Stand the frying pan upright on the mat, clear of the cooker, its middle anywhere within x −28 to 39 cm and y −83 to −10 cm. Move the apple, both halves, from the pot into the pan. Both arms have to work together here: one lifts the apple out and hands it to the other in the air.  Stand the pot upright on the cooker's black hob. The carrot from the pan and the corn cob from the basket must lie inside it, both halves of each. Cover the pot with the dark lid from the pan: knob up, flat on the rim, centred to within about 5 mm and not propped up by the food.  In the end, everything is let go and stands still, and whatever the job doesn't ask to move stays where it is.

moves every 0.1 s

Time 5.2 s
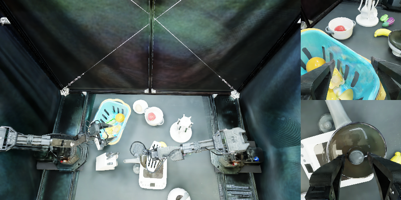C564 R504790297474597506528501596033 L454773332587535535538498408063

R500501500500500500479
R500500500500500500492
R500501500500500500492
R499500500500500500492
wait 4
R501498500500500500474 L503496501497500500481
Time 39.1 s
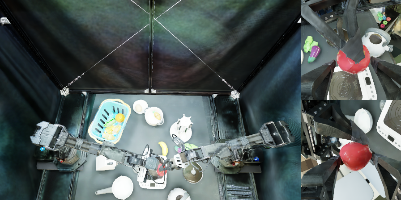C564 R518753278419554479552584514053 L518756278579558481478499403062

L504490500
L502493500
L502494501
L501497500500501499482
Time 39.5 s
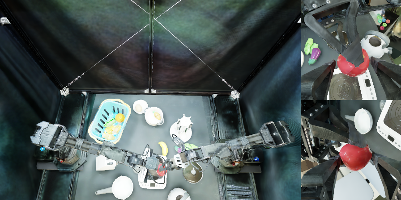C564 R518753278419554479552584514053 L519754277580557481477499403059

L500497501500501499482
L500499501500500499489
L500499501500500499491
L500498501500500499492
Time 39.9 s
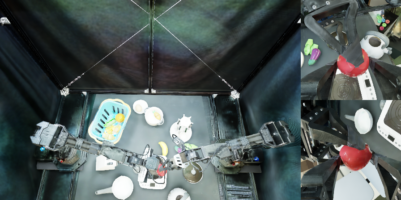C564 R518753278419554478552584514053 L519754277580557481477499403053

L499498501500500499492
hold
hold
hold
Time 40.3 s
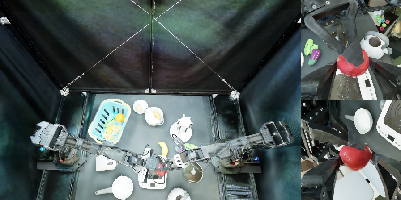C564 R518753278419554478553584514053 L519754277580556481477499403053

hold
hold
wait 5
R500500499500500500514
R500500500500500500510
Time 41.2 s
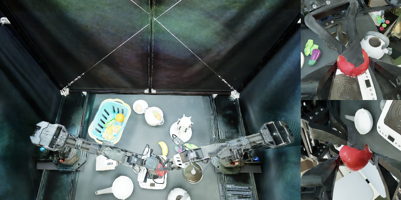C564 R518753278419554479552584514058 L519753277581556481477500403053

R500500500500500500507
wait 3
R502499499 L498501500
R504498500 L497499501
R510493503 L487497501500501503490
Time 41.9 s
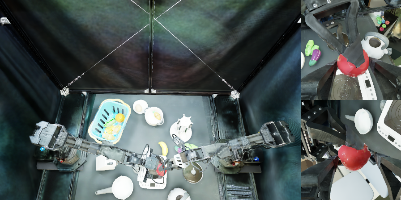C564 R518752278418554479552584514063 L518753278581556481477500403053

R515489505 L477496501501501505490
R516490512502497497500 L462501497503503511490
R514493521505495495500 L452511492506505516490
R500498534507492491462 L443527483508508522490
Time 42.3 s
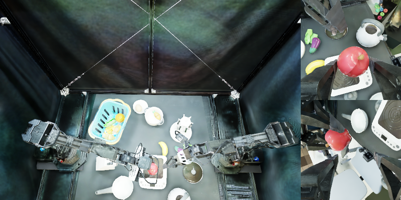C564 R523750282422559477554581522056 L506752278572566481474501404053

R487499541509488488462 L439539478510510526490
R474511548511485484476 L439548475510511528490
R467518552512483483494 L440553475511510529490
R466523554512482483500 L443557475511510528490
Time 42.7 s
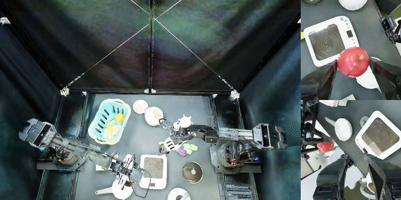C564 R514755299440576474561564546026 L486765270547587482461502408053

R469525556513481482500 L445561475511510529490
R475528559514481482500 L453562479510508527490
R479528561515481483500 L459557482509506523490
R486529563516481483500 L471546488507504517490
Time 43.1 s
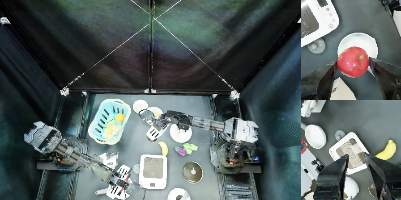C564 R504767319465591478558539572026 L471781263521597488452500412053

R491530564516481483500 L479535492505503512490
R499529564516481483500 L487523497503501508490
R504529563515482484500 L491516499502500506490
R508527554513485486500 L493513500502500505490
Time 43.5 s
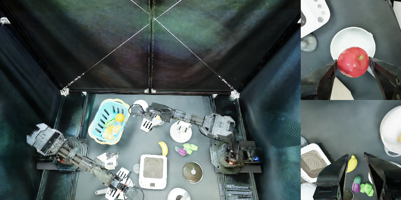C564 R503780340490599490543513589026 L469786261516598490451499413053

R510523548512488489500 L494511500502500504490
R508513533508492493500 L494512500502500504490
R506507522505495496500 L494511500502500504490
R504498513503499499500 L495509499501500503490
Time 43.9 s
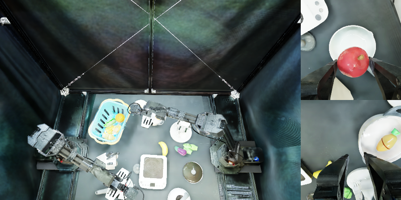C564 R506788350501600498534501594026 L468788261514599491451499413053

R501493506 L497505499
R500491504 L499503500
R500491503
R500491503
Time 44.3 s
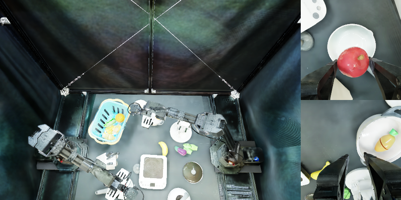C564 R506789351501600499533500594026 L467789261512599491451498413053

R500491503
R500492503
R501493503
R500493500
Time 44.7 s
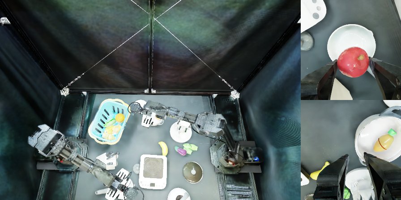C564 R506788352501600499534500594026 L467789261512599491451498413053

R499493500
R500495499
R500497500
hold
